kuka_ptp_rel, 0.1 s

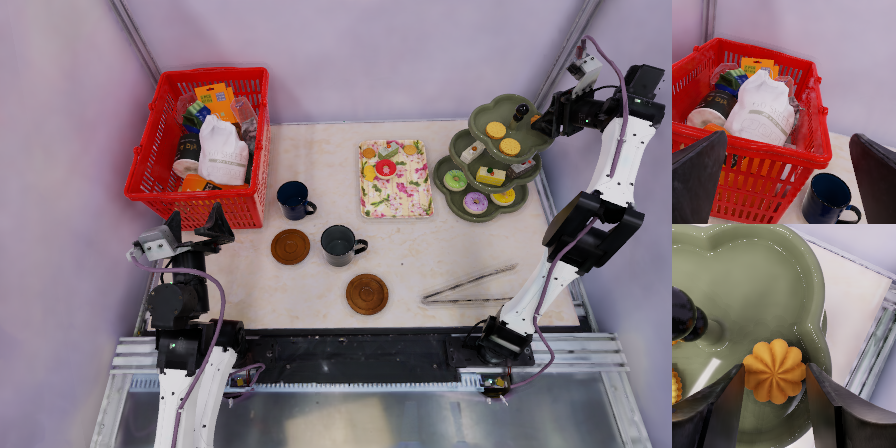R joints -30 114 122 -54 -49 -37, 480 -447 286, 76 43 -49, 47 -88 -4, 43. L joints -6 5 27 -3 -14 -10, 206 323 345, 94 15 31, 7 -97 25, 86. Camera -170 27 954, 49 3 -87, 0 -100 -4

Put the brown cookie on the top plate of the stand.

R: PTP_REL {A1 0.04, A2 -0.48, A3 -1.53, A4 0.93, A5 0.04, A6 0.21}
R: GRIP(36.6)
